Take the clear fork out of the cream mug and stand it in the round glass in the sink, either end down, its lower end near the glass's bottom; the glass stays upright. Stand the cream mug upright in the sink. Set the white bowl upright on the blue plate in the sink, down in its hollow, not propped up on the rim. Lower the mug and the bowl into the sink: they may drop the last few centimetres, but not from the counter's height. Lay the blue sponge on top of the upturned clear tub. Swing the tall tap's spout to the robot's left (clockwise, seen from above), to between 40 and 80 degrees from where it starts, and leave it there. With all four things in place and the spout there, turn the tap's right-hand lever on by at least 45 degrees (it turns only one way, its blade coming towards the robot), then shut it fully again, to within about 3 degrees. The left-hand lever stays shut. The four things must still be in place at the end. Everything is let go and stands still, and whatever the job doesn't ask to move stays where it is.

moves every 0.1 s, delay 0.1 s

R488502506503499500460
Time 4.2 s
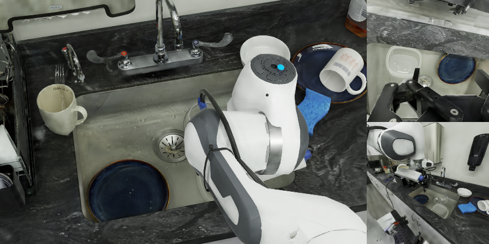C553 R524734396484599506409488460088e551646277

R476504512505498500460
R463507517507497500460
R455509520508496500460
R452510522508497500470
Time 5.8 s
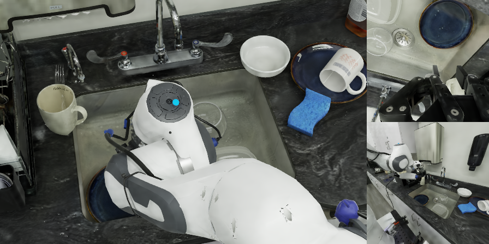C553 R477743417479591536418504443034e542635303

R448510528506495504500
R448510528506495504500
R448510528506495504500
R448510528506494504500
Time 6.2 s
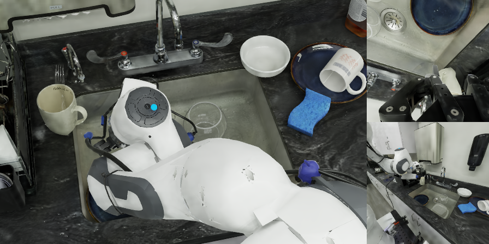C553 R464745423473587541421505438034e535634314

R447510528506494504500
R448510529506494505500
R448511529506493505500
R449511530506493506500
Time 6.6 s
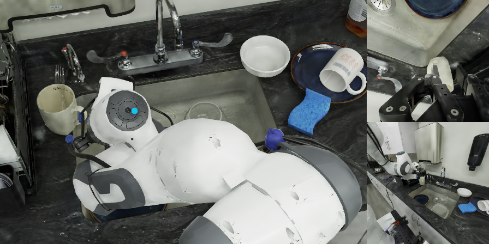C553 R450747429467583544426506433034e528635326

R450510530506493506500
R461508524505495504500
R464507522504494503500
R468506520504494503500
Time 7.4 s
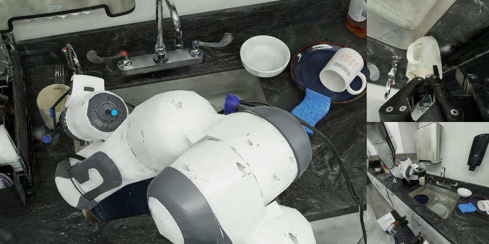C553 R432751437456577547431505427034e519639342

R483501513503496502500
R484501512503496501500
R485501511503496501500
R486500512503497501500
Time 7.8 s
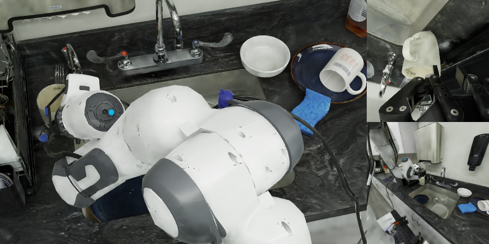C553 R429752439454576547433505426034e517641345

R486500511503497501500
R488500509503497501500
R490500507502497501500
R493500506502497500500
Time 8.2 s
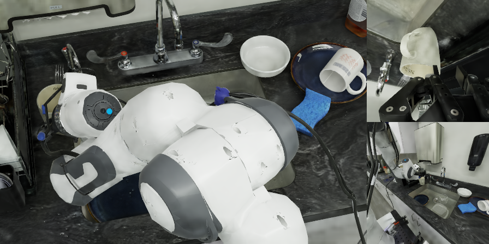C553 R427752440453575547433505425034e516642347

R494499506
R495498506
R496498506
R497499505
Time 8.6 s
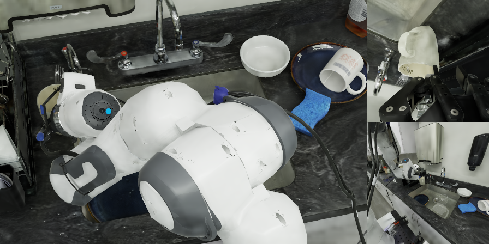C553 R426752440453574547434506425034e516642348

R498500504
R499500502
hold
hold
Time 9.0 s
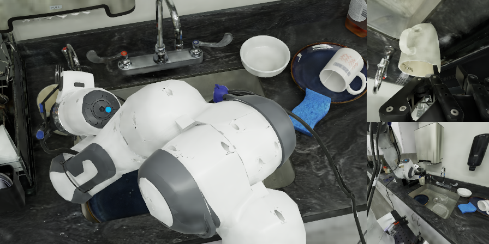C553 R425752441452574547435506424034e516643349

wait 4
R495502507
R489505515
R483509521
R481514525
R483514520
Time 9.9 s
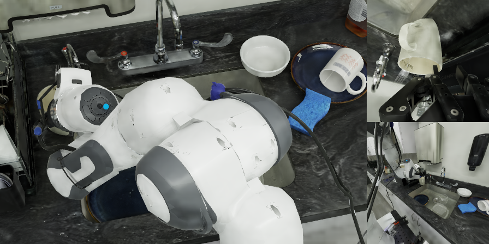C553 R423752444451573548435506424034e514644351

R485515517
R487514515
R488513513
R491510510
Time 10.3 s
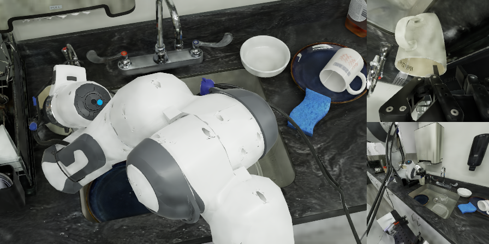C553 R419756449451573547436506424034e511648356

R492509508
R493509507
R494509507
R494509507
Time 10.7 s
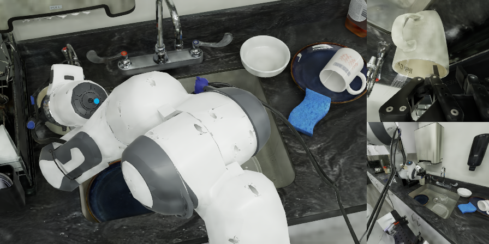C553 R417758451451573547436506424034e509650359

R494510507
R495508506
R496506504
R497504503
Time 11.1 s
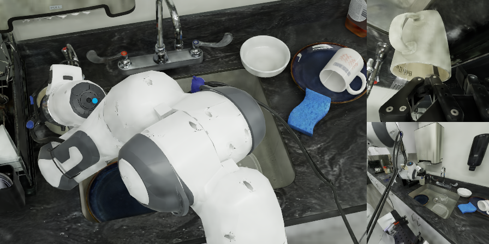C553 R416760453451573547436506424034e508652360

R498502502
R498501501
R498501500
hold
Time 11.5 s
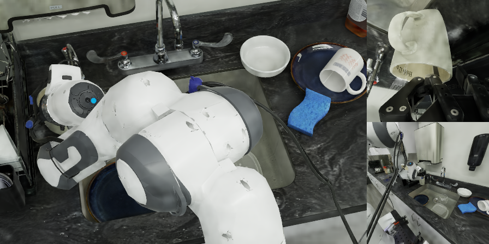C553 R415761453451573547435506424034e507652360

hold
hold
R502501501
hold
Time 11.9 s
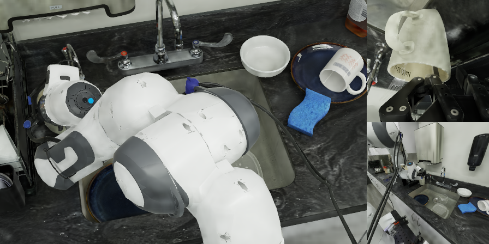C553 R415761453452574547435506424034e506652360

hold
hold
hold
R500500499500500501466
R500500499500500501466
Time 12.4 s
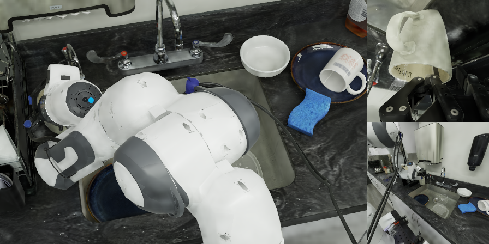C553 R415761453452574547435506424030e506653360

R500500499500500501470
R500499499500500501480
R500499498500500501490
R500499498500500500492
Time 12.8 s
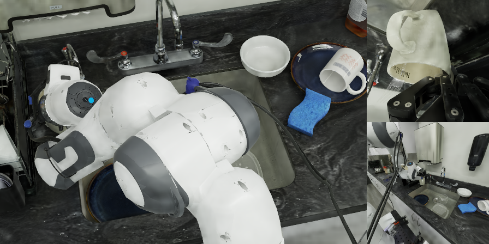C553 R415761453452574547435506424008e506653360

R503495487500501500492
R505490475500501500492
R512487471500506500492
R519483470500512500492
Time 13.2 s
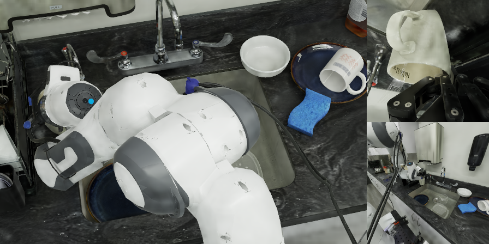C553 R415761451452574547434506425008e505651357

R532483480500514500492
R540483488501513501492
R548484498501511502492
R554486505501510502492
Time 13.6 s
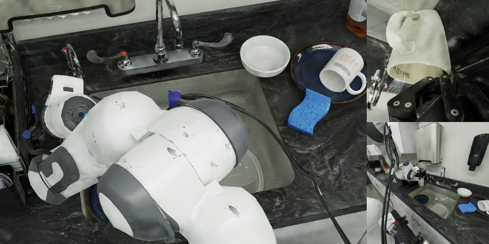C553 R423761447459575552427507432008e503648350

R554490509501509502492
R551492509501509503492
R545499509501508503492
R539505510501507503492
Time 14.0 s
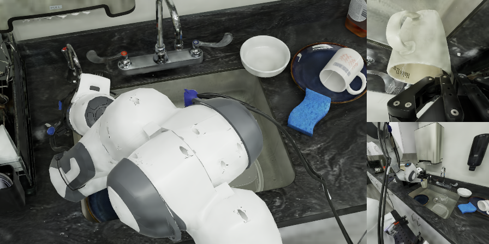C553 R439763452465576555421508439008e506647350

R530512510501505503492
R523519513502505503492
R516526516502504503492
R511531518502504503492
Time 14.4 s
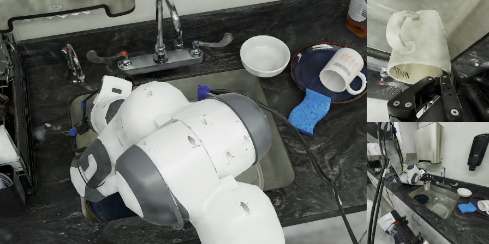C553 R449770455468576557418508443008e507649355

R506534520502504503492
R503533523502504504492
R500528523502503504492
R498522521503502504492
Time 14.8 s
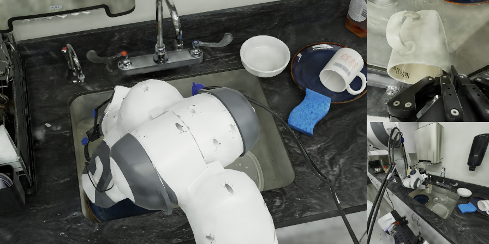C553 R453782458470577557416507446008e504656363

R497517519503502503492
R496513516503501503492
R494511514503501503492
R495511513503501504492
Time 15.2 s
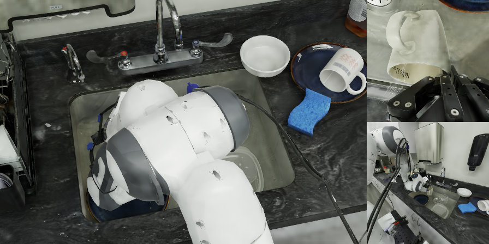C553 R454790461471577557416508447008e502662369

R495505511503501504492
R495504510502501504492
R495503509502501503492
R494501509503500503492
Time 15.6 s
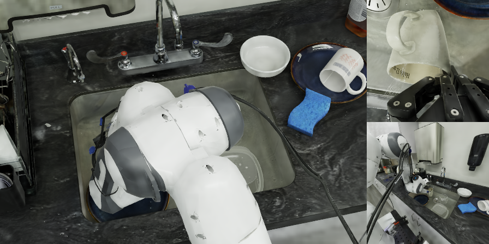C553 R455795462471577558415507448008e501666371

R494498509503500503492
R494498508503500503492
R494498508503500503492
R494499507503500503492
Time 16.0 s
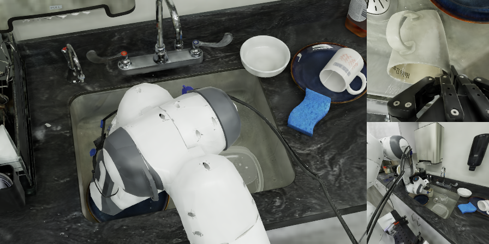C553 R454798462471576558415507448008e500668373

R494500507502500503492
R494499507502500503492
R495498506502500503492
R496498505501500503492
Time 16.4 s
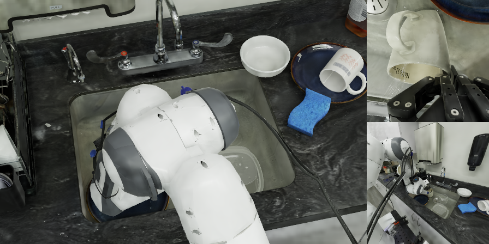C553 R454798463471576558415508448008e499669374

R496498504501500503492
R496498503
R496498503
R496498503
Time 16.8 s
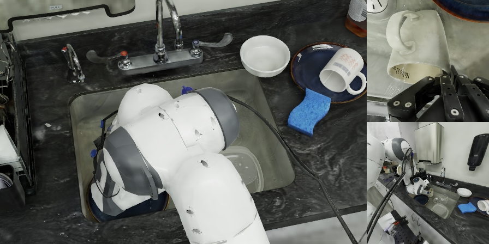C553 R454798463470575559415507448008e500670374

R497498502
R498498501
hold
hold
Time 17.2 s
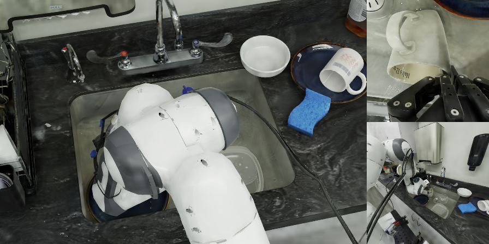C553 R453798464469574559415506448008e500670375

hold
hold
R500498500501500500526
R501498500501500500526
R501498500500500499524
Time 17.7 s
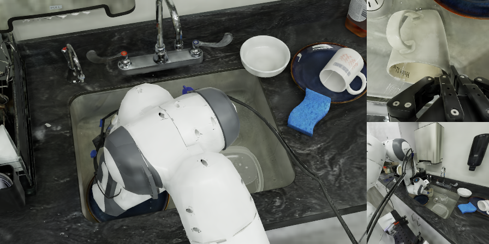C553 R453798464468574560415506448019e500670375

R502501498499500499515
R505490493499501499505
R509478487498501499500
R514470490492505502500
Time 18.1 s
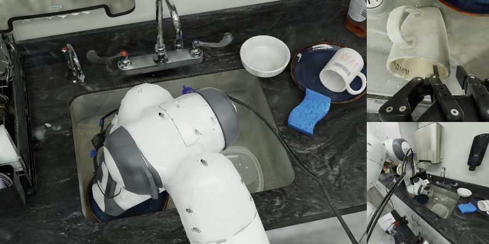C553 R452797464468573560415506448034e501669374

R520465492486508504500
R523469499481511506500
R525473505479513506500
R524478508478515505500
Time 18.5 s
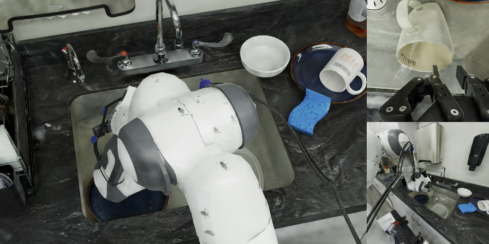C553 R457788466469579553410495456034e509662372

R520483511479517504500
R513486511481519502500
R510488510482520499500
R507490508484522497500
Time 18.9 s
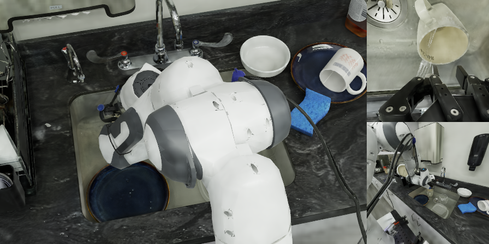C553 R464784472476587543404486475034e515657370

R506491508486522495500
R502493504490516495500
R502494503491515495500
R504496502491514496500
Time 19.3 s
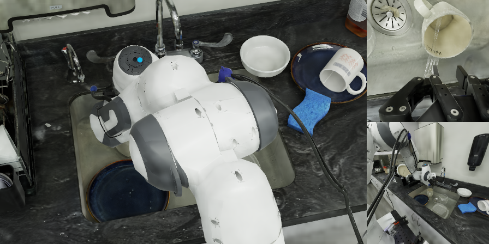C553 R465781475488592537401490493034e511656368

R507497503491514496500
R505498503492512496500
R504500504493511496500
R503502504493511495500
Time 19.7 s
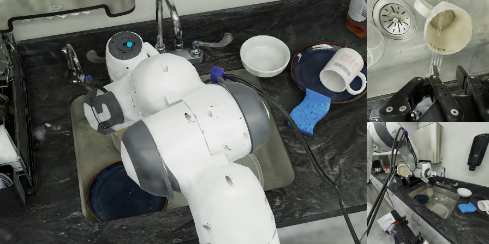C553 R467779477495595532400493506034e508657366

R503503505493511495500
R502503504494509496500
R501504503496506497500
R500505501497503498500
